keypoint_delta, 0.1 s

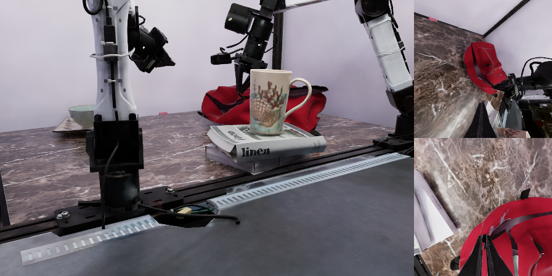R 97 127 1056, -31 95 2, -24 -9 97, 9. L -98 50 1012, 58 41 70, 66 -75 -11, 0. Camera 269, 0 25 97, 100 1 0

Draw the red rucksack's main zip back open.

R485511508502501521507501504 L500500500
